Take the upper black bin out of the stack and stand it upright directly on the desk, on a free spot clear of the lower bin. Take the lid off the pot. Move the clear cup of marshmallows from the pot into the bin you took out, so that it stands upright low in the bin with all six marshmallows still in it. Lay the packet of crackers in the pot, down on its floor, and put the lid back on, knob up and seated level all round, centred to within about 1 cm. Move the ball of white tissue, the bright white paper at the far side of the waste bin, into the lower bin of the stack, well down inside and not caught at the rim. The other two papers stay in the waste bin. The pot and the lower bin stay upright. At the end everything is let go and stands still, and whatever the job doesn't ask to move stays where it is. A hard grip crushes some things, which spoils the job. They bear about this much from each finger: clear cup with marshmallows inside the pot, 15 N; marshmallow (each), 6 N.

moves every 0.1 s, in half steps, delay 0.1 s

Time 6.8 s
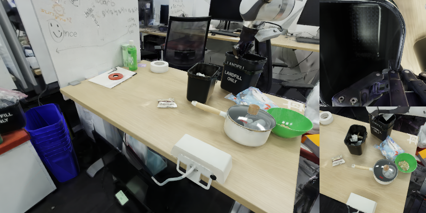C533 R602571466495598521414506450004e622474339

hold
hold
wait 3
R501476494
R502452489
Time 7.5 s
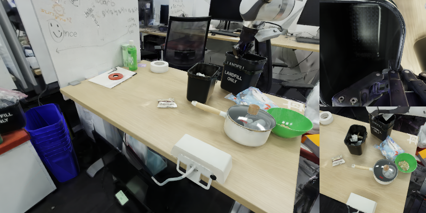C533 R601571466495598521413506451004e622474338

R502404489
R502364486
R505332482
R511318480
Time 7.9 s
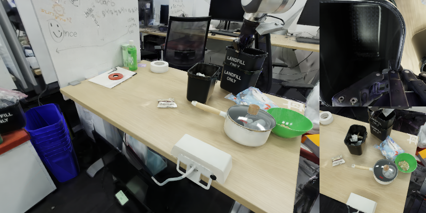C533 R600558468493597523413506451004e623471336

R512320479497498495496
R515326480495498493496
R497352458497496492496
R480372436496492491496
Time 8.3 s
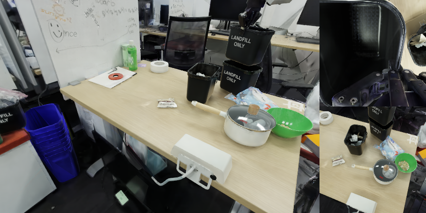C533 R599532466492597523413505450004e624466331

R451430398496486491496
R426474366494480492496
R413512337495476493496
R414532318495474493496
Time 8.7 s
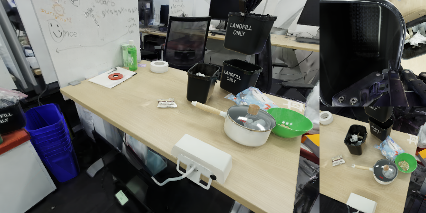C533 R588524455491597521418505443004e624460323

R419538310500474493496
R425538306501476494496
R428536306504476495496
R429534308504474495496
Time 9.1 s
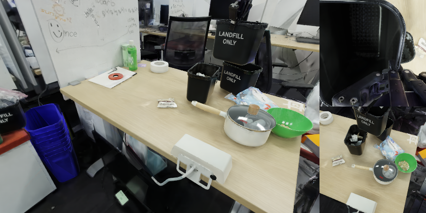C533 R571530432490598518425504434004e624452310

R432534311504474495496
R431534314505474497496
R432534318505476497496
R434534322505476497496
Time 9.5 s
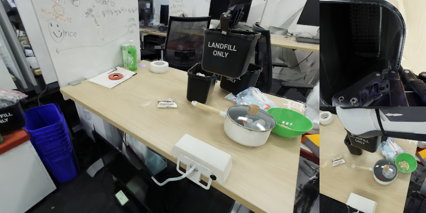C533 R556535408487598516434504425004e626447297

R435534326507474495496
R434534329507474495496
R435538338508472497496
R438542345508470497496
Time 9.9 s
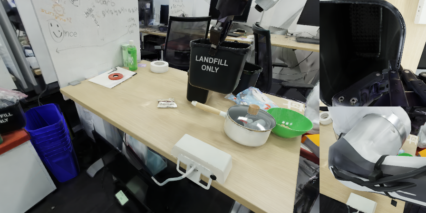C533 R541541383485598514444504417003e627445289

R457568376508478497496
R474590403506488498496
R499616442505494497496
R511634470505496497496
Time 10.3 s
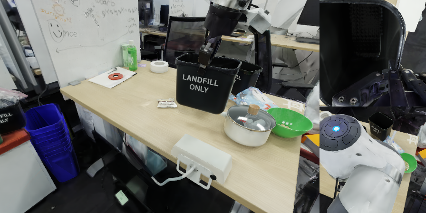C533 R532553367484598514451504413003e625445287

R516632489505498497496
R514622495505498497496
R512592496
R509564496503496498496
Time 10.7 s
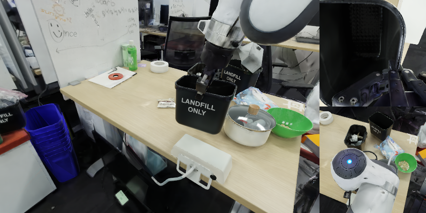C533 R533572366485598514451505413003e620447292

R509532496504496499496
R510510498506496498496
R512498496506496498496
R514494495506496498496
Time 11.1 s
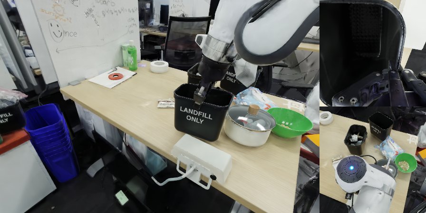C533 R532577366485598514451505413003e617448296

R514494495
R515496494
R514496492
R514494492
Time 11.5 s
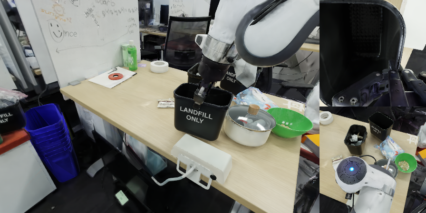C533 R532577366485598515452506412003e618448295

R511492495
R508492497
R502496499
R500500500
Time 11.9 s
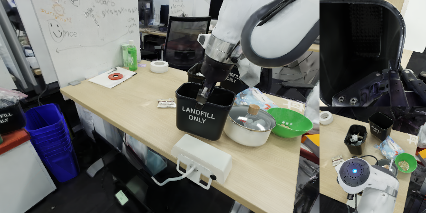C533 R534576365485597516453507412003e619447294

hold
R497504500
R496502501
R496502501
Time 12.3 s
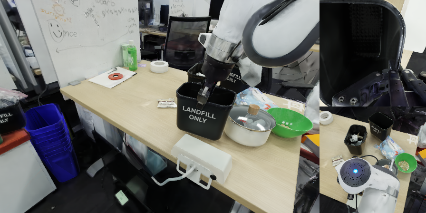C533 R534576365485598516453507412003e619447294

R497502502
R497502502
R497502502
R497502502
R497514502
R497526502
R497536502
R497544502
R497540502
R497536502
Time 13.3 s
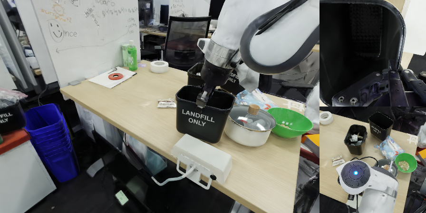C533 R534581365485598516453507412003e617448296

R497522502
R497512502
R497504502500500500526
R498502501500500500526
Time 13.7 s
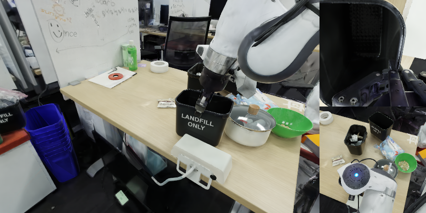C533 R534583365485598516453507412004e615449298

R498500501500500500525
R498502501500500500516
R498502501500500500507
hold
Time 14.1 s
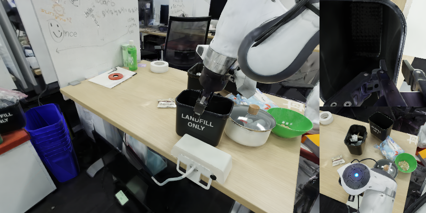C533 R534583365485598516453507412030e615449298

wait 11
R509472499
R518444497
R556420510497494495529
R596404518491488491529
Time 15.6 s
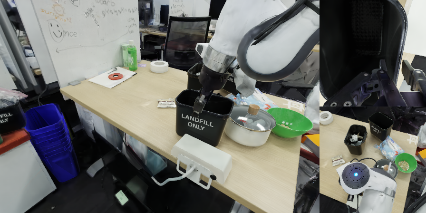C533 R534580367485597517453508412032e618448297

R642418532488482486527
R673438538484476484518
R691464535483474483509
R695480527481472484500
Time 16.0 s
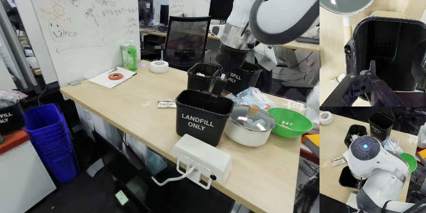C533 R554570376491599512461507408060e625445292

R687488520481470484500
R678492514479466483500
R644516504482474488500
R613538501488482494500
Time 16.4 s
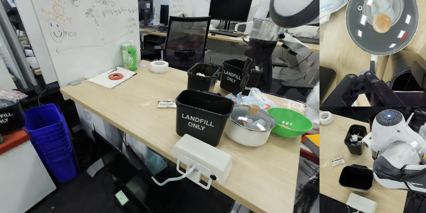C533 R581570383499600503473503404060e631445291

R569550491492488496500
R537556484494490499500
R514540485497492500500
R506524488498494501500
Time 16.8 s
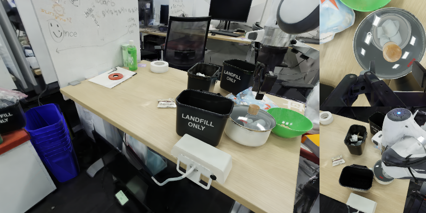C533 R589577383501600500476500403060e631445294

R505510489
R503502490500494503500
R503500490500494503500
R503500490
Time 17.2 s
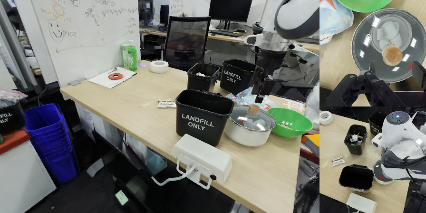C533 R589578383501600500477500403060e630445295

R503500490
R503498490
R501496492
R498494494
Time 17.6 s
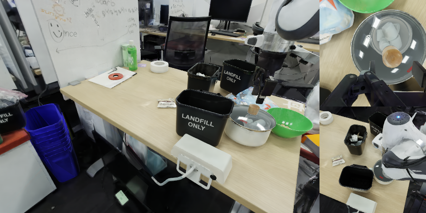C533 R590579383501600500479500402060e630445295

R497494495
R497496495
hold
hold
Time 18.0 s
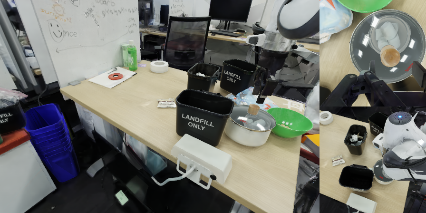C533 R590578382500600500478500402060e631445294

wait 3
R501520502
R501538502
R501556502
R500570503
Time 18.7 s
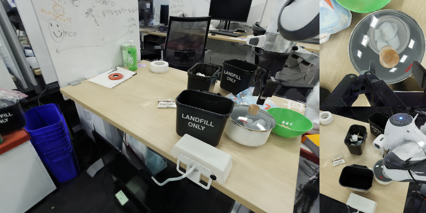C533 R590580381500600500478500402060e630445295

R499566506
R497558507
R497540507
R496524508
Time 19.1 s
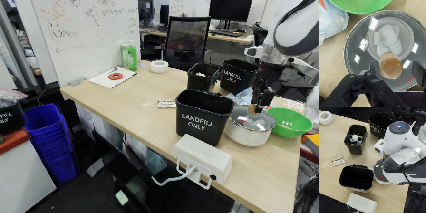C533 R590588381500600500478500402060e628447299

R496514508
R496508508
R496506508
R496506508
R496506508
R497506507
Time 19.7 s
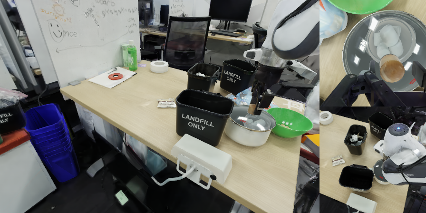C533 R590589381500600500478500402060e627447300

R497504507
R497502507
R496500505
hold
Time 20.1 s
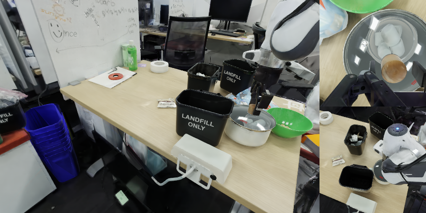C533 R590590382500600500478500402060e627448301

hold
hold
hold
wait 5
R502498496500500500460
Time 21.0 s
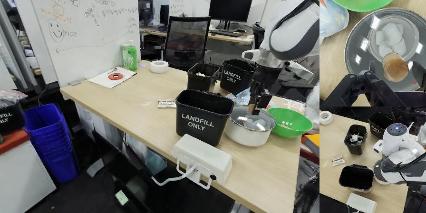C533 R590590382500600500478500402060e627448302

R502498496500500500460
R502498496500500500460
R502498496500500500460
R502498496500500500462
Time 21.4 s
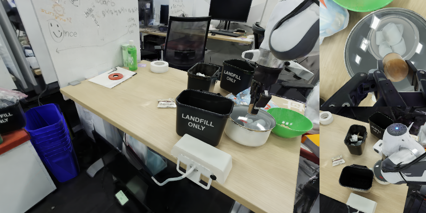C533 R590590382500600500478500402037e627448302

R502498496500500500463
R502498496500500500463
R502498496500500500463
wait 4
R503474490
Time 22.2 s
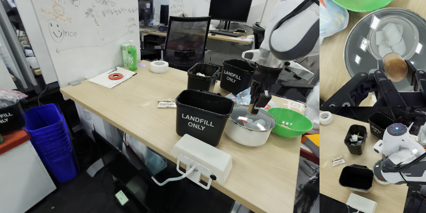C533 R590590382500600500478500402037e627447301

R506450484
R508428463
R509414443
R509430435
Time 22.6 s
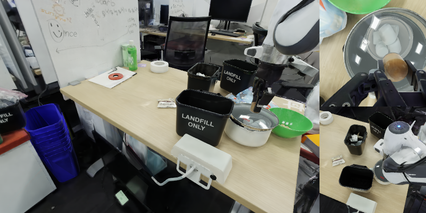C533 R591584379500600499479499402037e630446295

R507450434
R507474437
R505488441
R499498422
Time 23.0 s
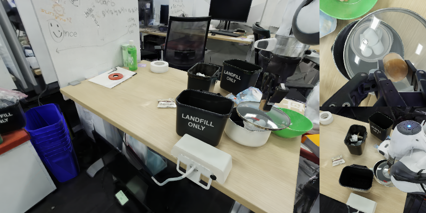C533 R592579369499600498479498402037e635443285

R493500403
R482500398
R476496402507504500490
R473492426508504501490
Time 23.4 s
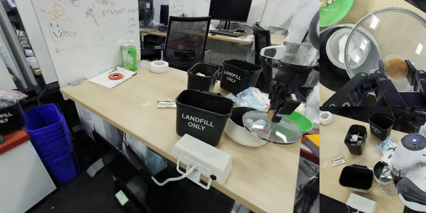C533 R591581354501600496480497402036e639443277

R472490449507504503490
R466502451508504504490
R459512445508504504490
R458538447507504503490
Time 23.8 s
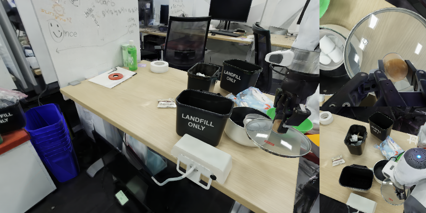C533 R589582344502600497480498402036e641443271

R458558451505504504490
R468578471505504504490
R475592488504504502490
R477600502
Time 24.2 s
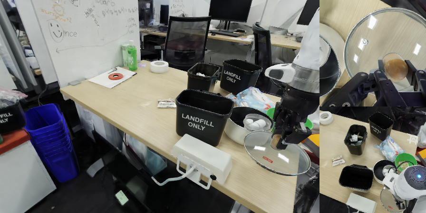C533 R586591337501600499480500402036e638443274

R477602509
R476586512
R476572512
R474544516
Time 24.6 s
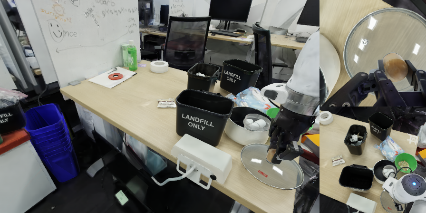C533 R587603335501600499479499402036e629444285

R472524519
R470510521
R473504521
R475502520
